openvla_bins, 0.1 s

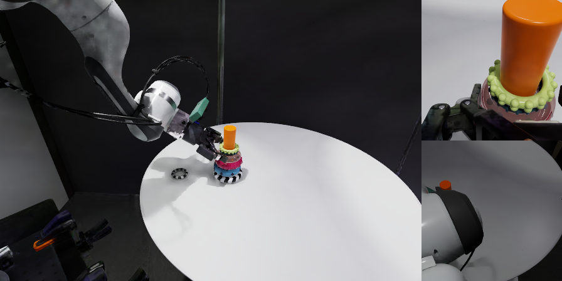R 61 42 759, 86 49 12, -16 49 -86, 88. Camera 500, -1 -88 -48

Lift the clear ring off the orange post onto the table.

128 128 128 128 128 128 255
